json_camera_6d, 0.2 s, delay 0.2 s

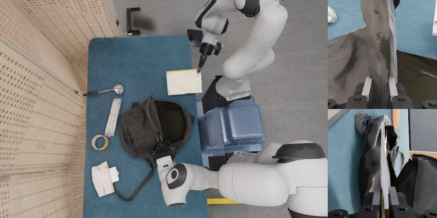R 212 -234 1159, -33 94 3, -10 -1 -100, 5. L -21 154 978, -22 -67 71, 96 -29 2, 11. Camera 1195, 0 -25 -97
{"right": {"position": [0.212, -0.234, 1.159], "rotation": [0.939, 0.332, -0.094, -0.098, -0.007, -0.995], "gripper": 0.005}, "left": {"position": [-0.021, 0.154, 0.978], "rotation": [-0.194, -0.685, -0.703, 0.957, -0.289, 0.017], "gripper": 0.011}}

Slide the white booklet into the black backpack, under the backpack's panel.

{"right": {"position": [0.203, -0.217, 1.140], "rotation": [0.948, 0.250, -0.195, -0.190, -0.041, -0.981], "gripper": 0.000}, "left": {"position": [-0.021, 0.154, 0.978], "rotation": [-0.195, -0.685, -0.702, 0.957, -0.290, 0.016], "gripper": 0.000}}
